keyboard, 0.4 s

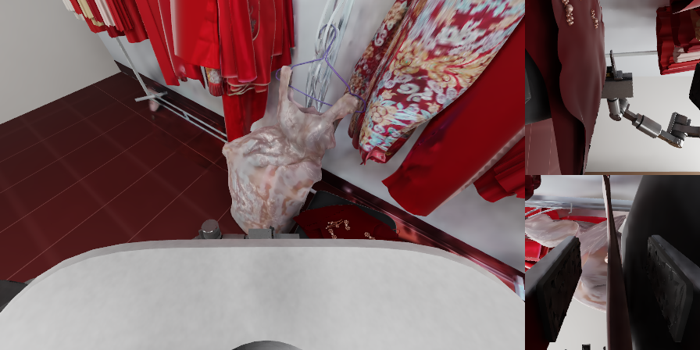R 539 746 94, -34 13 93, 11 99 -10, 37. L 120 724 176, 100 0 -1, 0 -100 -1, 93. Base. Camera 826, 0 83 56, 100 0 0

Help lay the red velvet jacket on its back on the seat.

R> d1 f9 s1 k7 e1 z38
